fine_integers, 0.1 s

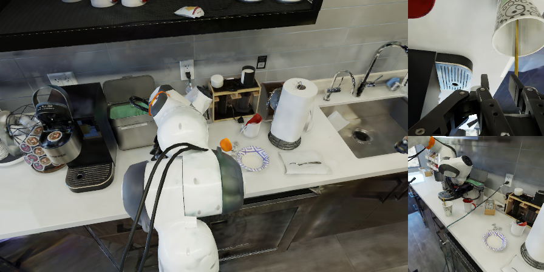R 542 108 203, -6 61 -79, -99 -14 -3, 30. Camera -137 -14 1008, 68 -8 -73, -13 -99 -1
54162,10846,20264,-19857,16967,6448,2995

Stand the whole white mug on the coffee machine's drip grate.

57725,8683,18083,-19962,17900,6156,3515
